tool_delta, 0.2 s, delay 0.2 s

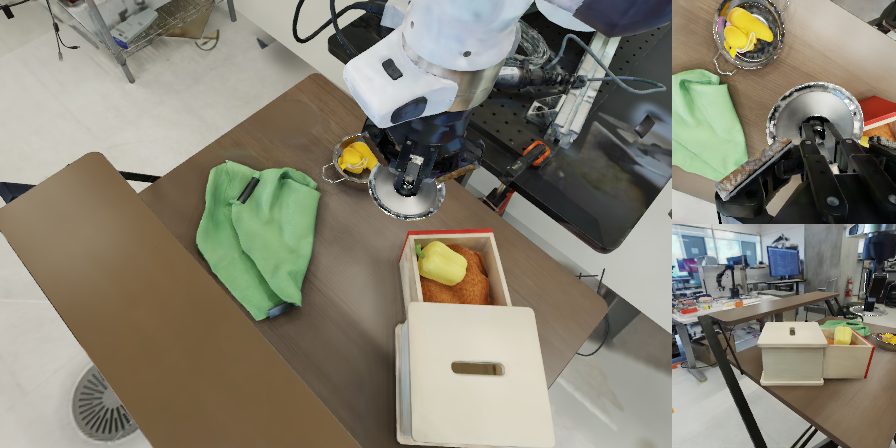R 100 462 292, -1 100 -1, 95 1 -31, 17. Camera 618, 2 90 44, 100 -2 0

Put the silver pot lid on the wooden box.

R379579492499502475483
